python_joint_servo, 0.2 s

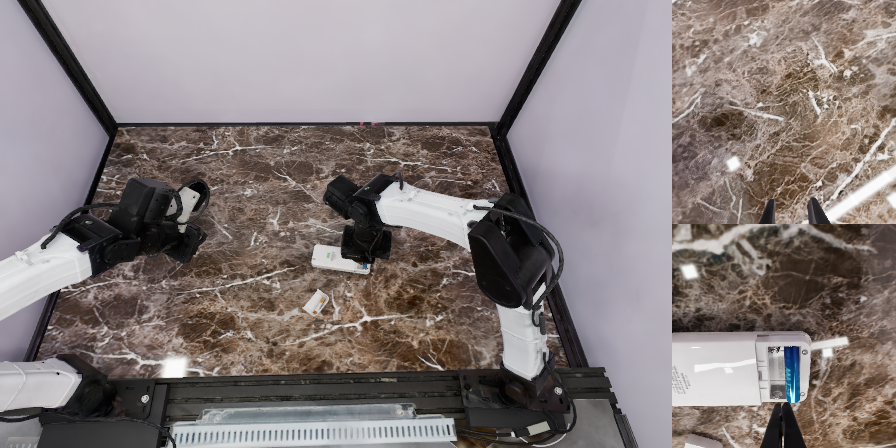R joints 49 120 90 -59 1 55, 278 -121 46, 1 0 -100, -17 -99 0, 0. L joints -31 75 50 -29 -1 0, 294 226 136, 50 -29 -81, -50 -87 0, 21. Camera -114 -30 838, 52 -3 -85, -3 -100 2
right.servo_j([0.861, 2.094, 1.564, -1.038, 0.013, 0.955])
right.gripper.move(0.000)
left.servo_j([-0.548, 1.316, 0.867, -0.500, -0.025, -0.008])
left.gripper.move(0.021)

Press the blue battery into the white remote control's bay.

right.servo_j([0.855, 2.098, 1.535, -1.018, 0.014, 0.946])
left.gripper.move(0.020)
